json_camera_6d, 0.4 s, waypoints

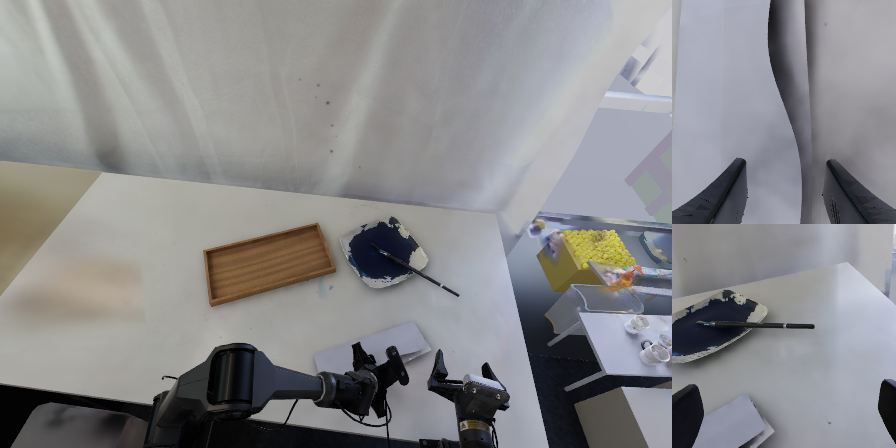R 280 308 748, 15 -56 82, 96 27 1, 100. L 91 375 849, 20 25 95, 35 89 -31, 42. Camera 922, 3 -63 -78
{"right": {"position": [0.280, 0.308, 0.748], "rotation": [0.227, -0.783, -0.579, 0.963, 0.271, 0.011], "gripper": 0.100}, "left": {"position": [0.091, 0.375, 0.849], "rotation": [0.917, -0.390, -0.087, 0.348, 0.885, -0.309], "gripper": 0.042}}

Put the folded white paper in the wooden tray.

{"right": {"position": [0.280, 0.307, 0.748], "rotation": [0.226, -0.783, -0.579, 0.963, 0.271, 0.011], "gripper": 0.100}, "left": {"position": [0.094, 0.368, 0.843], "rotation": [0.910, -0.400, -0.106, 0.352, 0.883, -0.310], "gripper": 0.042}}
